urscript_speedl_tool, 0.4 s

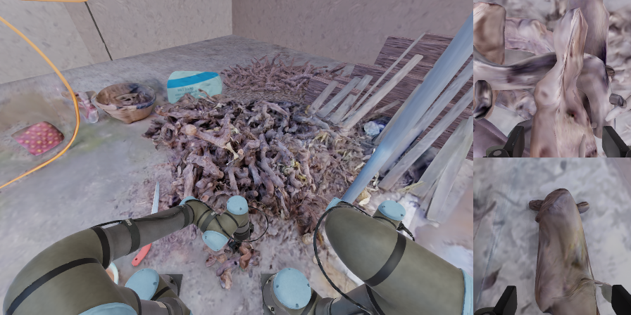R 643 900 320, 24 97 -2, 32 -10 -94, 87. L 32 887 299, 9 99 -10, 68 1 73, 74. Camera 1073, 0 71 70, 100 0 0

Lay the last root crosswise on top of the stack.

speedl(in_tool([0.000, 0.000, 0.000, 0.00, 0.00, 0.00]), a=5) # right
rq_move(1) # right
speedl(in_tool([-0.001, -0.003, -0.120, 0.00, 0.00, 0.00]), a=5) # left
rq_move(41) # left
